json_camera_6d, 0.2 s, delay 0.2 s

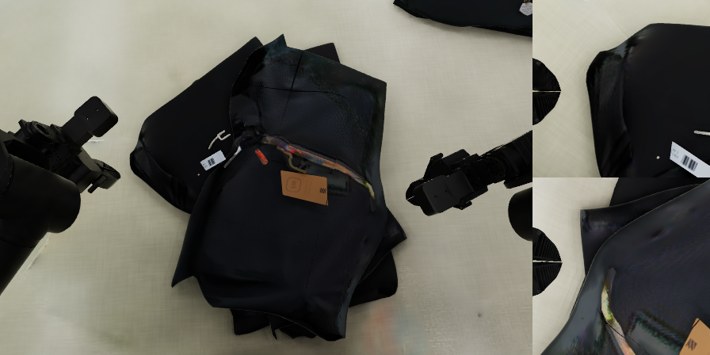R 296 36 763, -24 30 92, -45 -88 16, 0. L -312 -1 775, 17 15 97, 67 71 -23, 0. Camera 836, 0 -36 -93
{"right": {"position": [0.296, 0.036, 0.763], "rotation": [-0.859, 0.379, -0.345, -0.452, -0.877, 0.162], "gripper": 0.000}, "left": {"position": [-0.312, -0.001, 0.775], "rotation": [0.725, -0.688, -0.017, 0.667, 0.709, -0.229], "gripper": 0.000}}

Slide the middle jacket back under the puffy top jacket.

{"right": {"position": [0.293, 0.042, 0.780], "rotation": [-0.849, 0.380, -0.366, -0.471, -0.859, 0.201], "gripper": 0.000}, "left": {"position": [-0.311, 0.007, 0.797], "rotation": [0.724, -0.689, -0.001, 0.668, 0.702, -0.246], "gripper": 0.000}}
